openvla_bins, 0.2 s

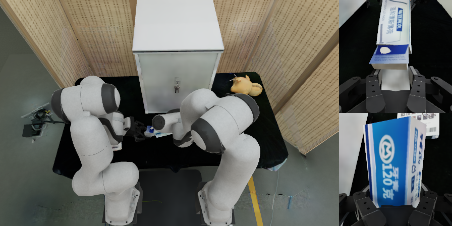R 39 86 1246, 27 12 95, 22 96 -19, 69. L -138 127 1276, 81 22 54, 12 85 -51, 45. Camera 1182, 1 -52 -86

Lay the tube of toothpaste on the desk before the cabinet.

134 126 126 127 127 129 206 126 128 126 128 126 129 90
